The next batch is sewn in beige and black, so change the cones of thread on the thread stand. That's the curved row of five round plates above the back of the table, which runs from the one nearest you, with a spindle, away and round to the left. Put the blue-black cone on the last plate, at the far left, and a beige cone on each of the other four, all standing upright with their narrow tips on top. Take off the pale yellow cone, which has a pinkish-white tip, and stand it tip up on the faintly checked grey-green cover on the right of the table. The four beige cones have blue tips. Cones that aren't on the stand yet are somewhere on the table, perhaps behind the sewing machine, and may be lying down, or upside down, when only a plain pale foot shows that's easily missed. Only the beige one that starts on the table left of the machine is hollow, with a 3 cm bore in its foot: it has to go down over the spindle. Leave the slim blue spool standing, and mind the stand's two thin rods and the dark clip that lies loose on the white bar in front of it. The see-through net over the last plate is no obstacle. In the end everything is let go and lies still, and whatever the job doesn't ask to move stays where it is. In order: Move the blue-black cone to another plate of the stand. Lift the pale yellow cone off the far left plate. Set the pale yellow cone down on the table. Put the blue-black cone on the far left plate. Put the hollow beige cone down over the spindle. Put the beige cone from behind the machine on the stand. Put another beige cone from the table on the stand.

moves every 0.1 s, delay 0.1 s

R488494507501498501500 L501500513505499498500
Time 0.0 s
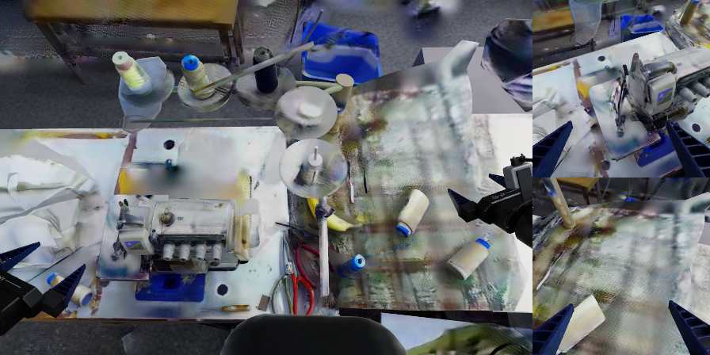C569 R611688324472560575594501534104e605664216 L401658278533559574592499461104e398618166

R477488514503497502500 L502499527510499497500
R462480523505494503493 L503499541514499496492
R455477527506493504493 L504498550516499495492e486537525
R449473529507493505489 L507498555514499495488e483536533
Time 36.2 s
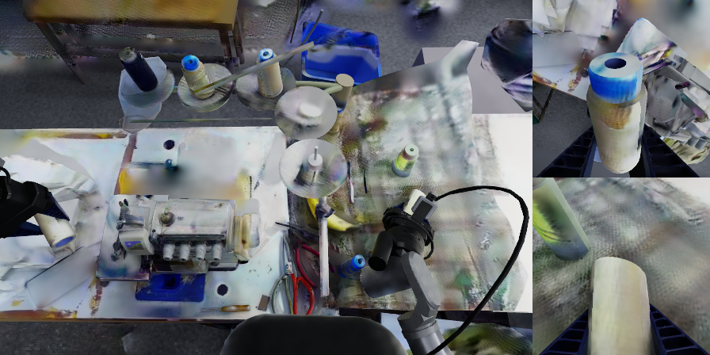C569 R592725320544556570585501447053e581679210 L397659296518598505585482550044e382595231

R502473499 L551462525516515500490
R502482500 L556467523516515498490
R501493501 L558469522517515498490e501515516
L561474520518515498490
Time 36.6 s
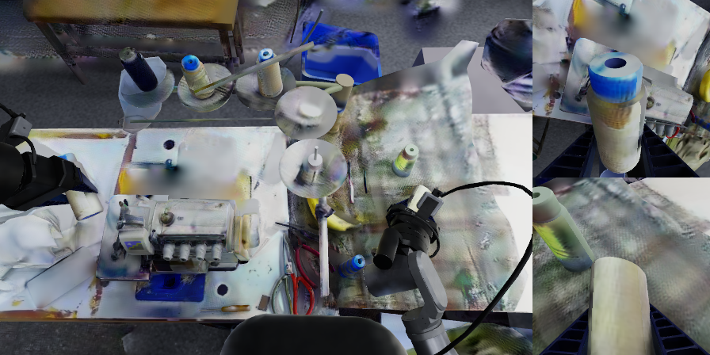C569 R593718319544555571585501447053e582679210 L419645306521595523593473527044e383597235

L563476519518516497490
L564479517518515497490
L565480516518515497490
L566482513517515498490
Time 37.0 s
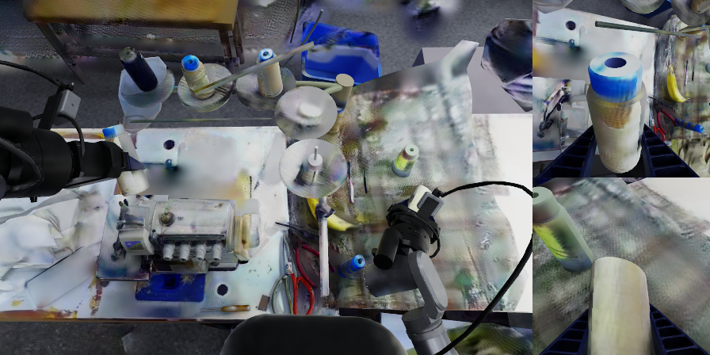C569 R593718319545555570584500446053e582679210 L444636314530586542594467500044e385603244

L566482513518514497490
L567482511519515496490
L566482509518514496490
L567483507518514497490
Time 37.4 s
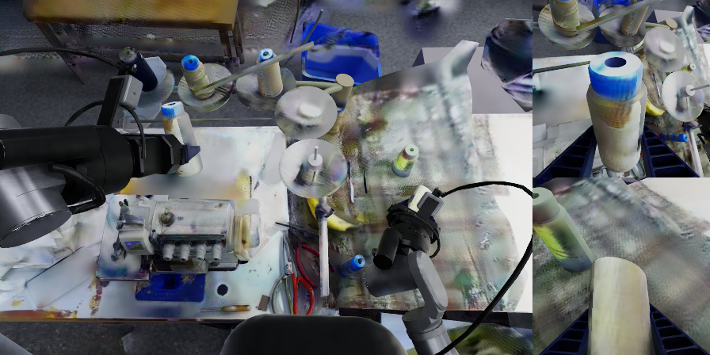C569 R593718319545555570584500446053e582679210 L470629321542572556591467473044e392608257

L568483506519514497490e528516533
L568485504519514496490e531519531
L569485503519514496490
L566489502520513497490
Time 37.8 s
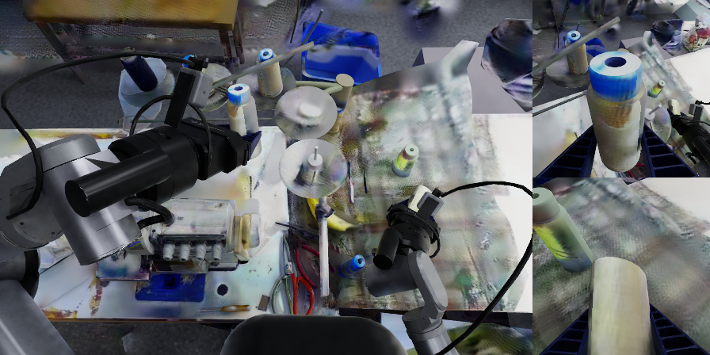C569 R593718319545555570584500446053e582679210 L494623325554555564583474451044e401614268

L565493500520513497490
L556506498519512499490
L547514498518510500490e525534509
L528524497514507501490e513535501
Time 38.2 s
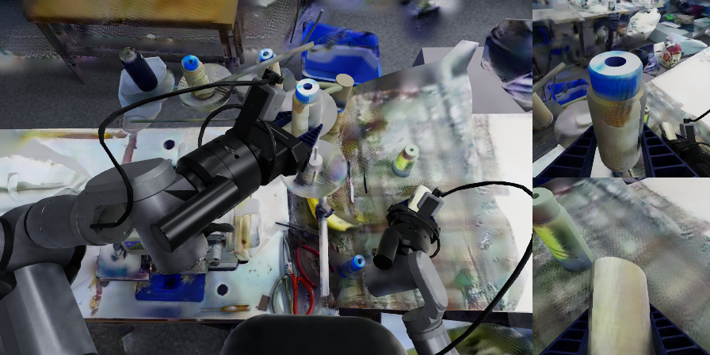C569 R593718319545555570584500446053e582679210 L520622327567532567573493432044e412623275

L514527496510505502490
L505517498506502502490
L503506497
L502499499
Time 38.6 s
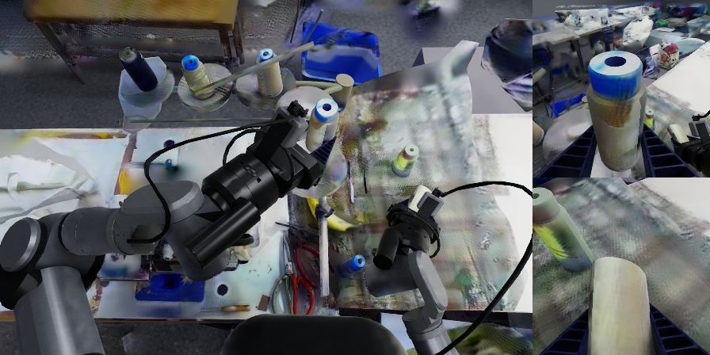C569 R593718319545555570584500446053e582679210 L523629326569527568570501429044e414632275

hold
hold
R492487502503498508490 L502509499
R484474504507496516490 L502517498
R484463507508495521490 L501528497
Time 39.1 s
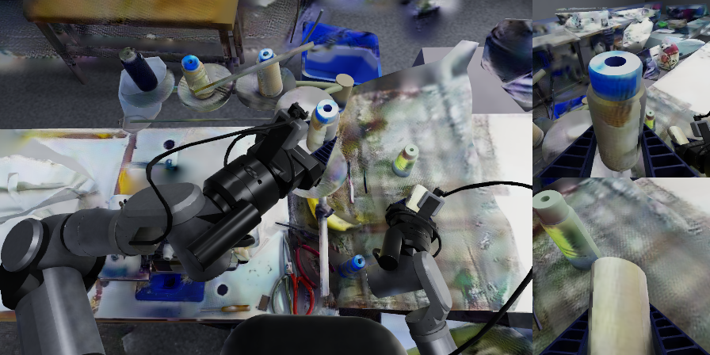C569 R589714320535557574585513450053e585677210 L523632327568527568570501429044e414634274

R482462509507495523490 L501531498
R483457515505497522490 L501532498
R481459518503497523490 L501528498e500525488
R480453525501499524490 L501521499e500521490
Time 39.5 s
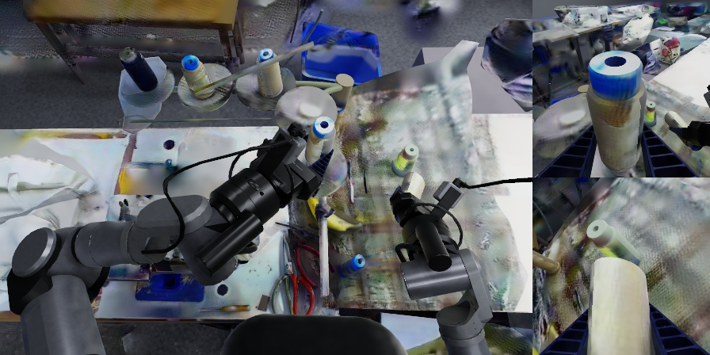C569 R578699325508562578578545457053e590674215 L523644326569527568570501428044e414642270

R480453528498500524490e501495552 L500516500
R477448532497501524490e497491563 L500513500
R475448532495503526490 L500514499
R473445532493504524490 L501508500
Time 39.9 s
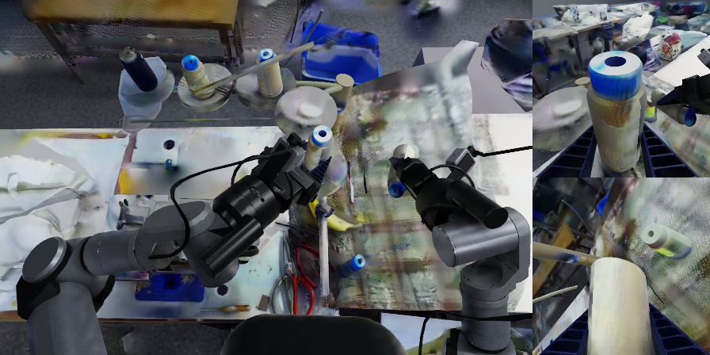C569 R567679335485567573557566451053e591669237 L523649326569527568570501429044e414647268

R473446530492504523490 L501503500
R469446528491505522490e499460554
R468448526490506522490e500455548
R463452524488506520490
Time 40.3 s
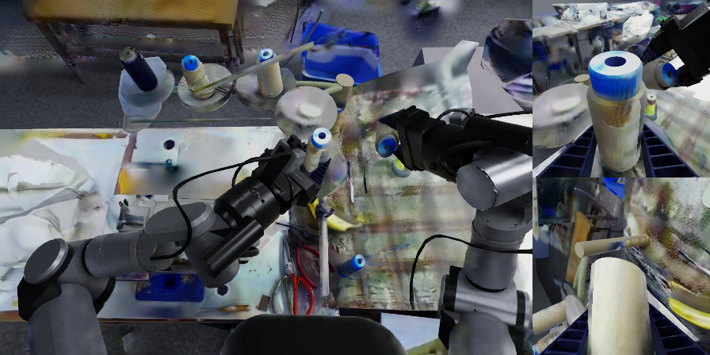C569 R554657346468569565529572437053e587655260 L523650326569527568570500429044e414647267

R458456523487506520490
R450463520485507519490
R447471518482508519490e480457529
R446483514480507516490e481459523
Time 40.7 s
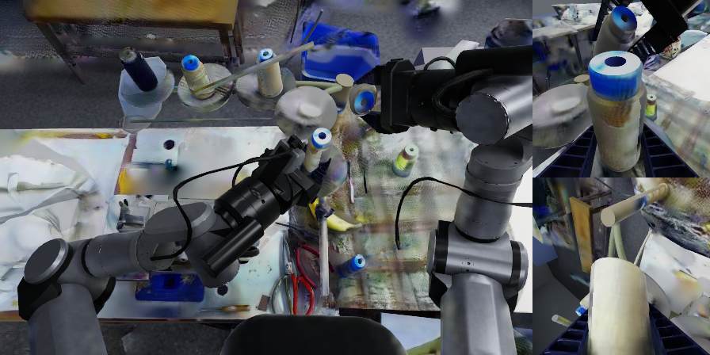C569 R534642354454572552502559420053e577639275 L523650326569527568570501429044e414648267

R453494511478509512490
R458509507477510510490
R466520505476510507490
R482529503480509504490e486481506
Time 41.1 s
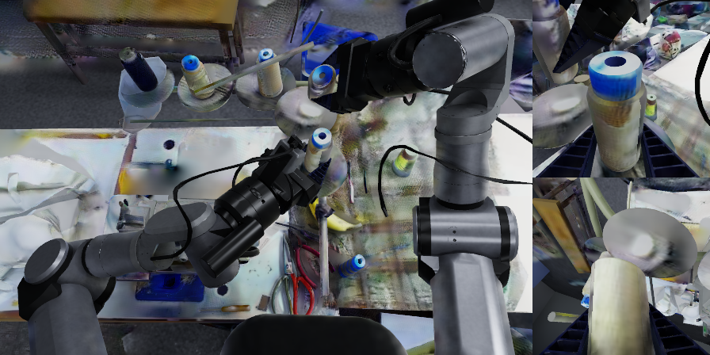C569 R518644357451580534482529406053e569626281 L523650326569527568570501429044e414648267

R491530501485507503490e494490502
R501528500492504501490
R499521500497501501490
R498512499
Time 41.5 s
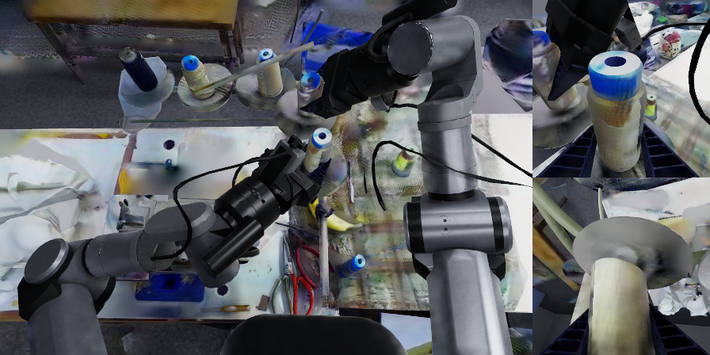C569 R516654357451583527475516404053e566624282 L523650326569527568570501429044e414648267

R498505499
R498501500
R498501500
R498501500
R498501499
hold
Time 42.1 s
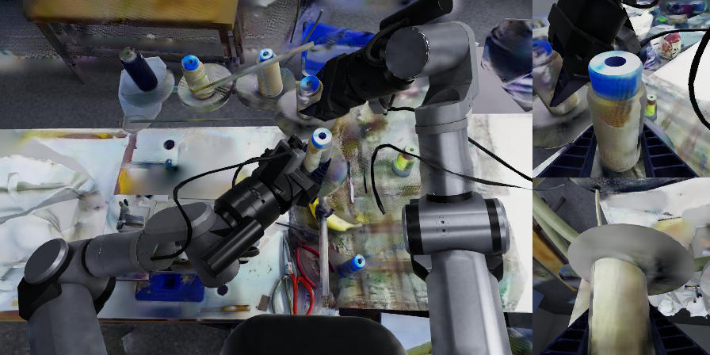C569 R516655357451583526476516404053e566625282 L523650326569527568570501429044e414648267

hold
hold
hold
R500501500500500500528 L500500500500501500526
R500500500500500500528 L500500500500501500526
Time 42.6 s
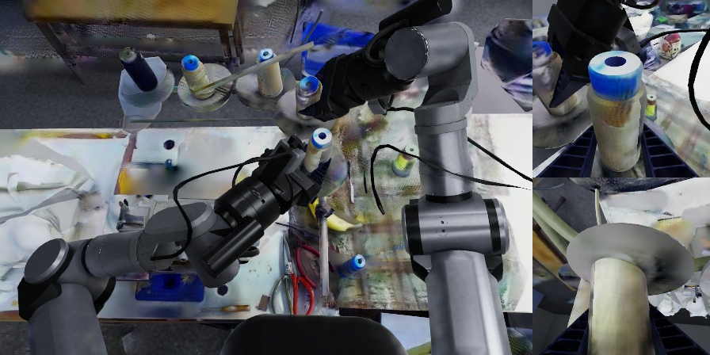C569 R515655357451583526476516404056e566625282 L524650326569526567569501428046e414647267

R500500500500500500524 L498501501499500500522
R500500500500500500506 L499500501499499500505
hold
hold
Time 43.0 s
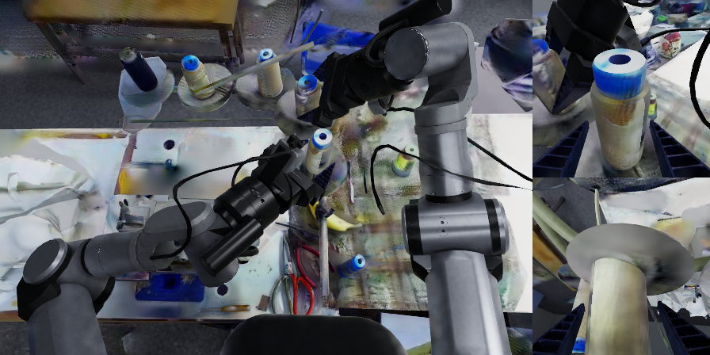C569 R515655357451583526476516404080e566625282 L523651326569527567570500429068e413647267

hold
R511498498500499501500 L494498493499501500500
R522496496500498502500 L488496487498502501500
R533494497501499502500 L482495485498503502500
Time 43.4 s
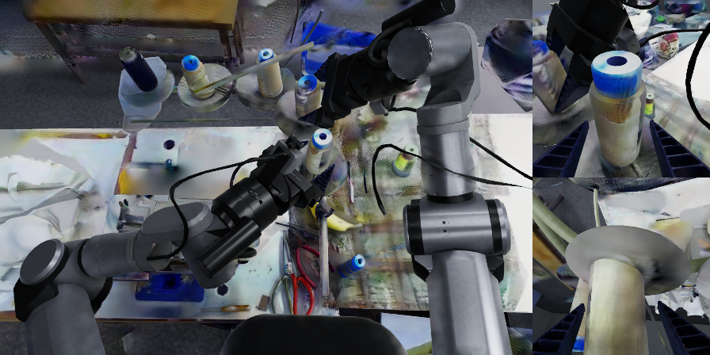C569 R519654356449582525477515404080e568625281 L521649323570528566569499427068e410645266

R534493497502499502500 L481493484497503502500
R534481505505501503500 L480483487495503502500
R533469512507504504500e524485495 L482472489494504503500
R515455507505504503500e515474498 L493457500498503501500
